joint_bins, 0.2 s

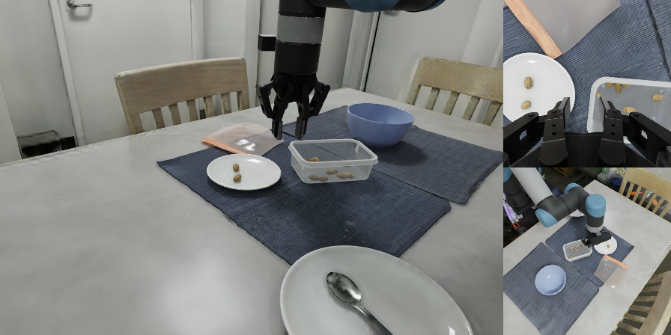R joints -187 -60 97 -126 -90 17, 635 55 90, -1 0 -100, -41 -91 0, 36. Camera 240 514 319, 65 -61 -46, -66 -75 5

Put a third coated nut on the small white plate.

118 112 143 130 128 111 108
